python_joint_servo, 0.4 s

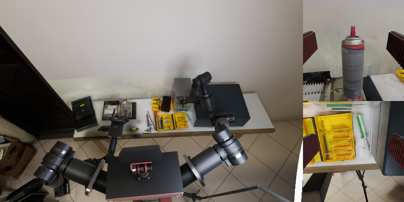R joints -63 66 111 -114 38 138 30, 462 -360 195, 10 -4 -99, -9 -100 3, 86. L joints 88 90 -38 -93 95 65 -105, 464 172 235, 98 -19 7, -19 -98 0, 85. Camera -190 -44 1353, 54 -2 -84, -8 -100 -3
right.servo_j([-1.094, 1.148, 1.945, -1.990, 0.668, 2.410, 0.528])
right.gripper.move(0.086)
left.servo_j([1.544, 1.578, -0.667, -1.625, 1.653, 1.141, -1.833])
left.gripper.move(0.085)

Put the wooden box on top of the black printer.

right.servo_j([-0.914, 1.331, 1.536, -2.054, 0.487, 2.312, 0.888])
left.gripper.move(0.086)
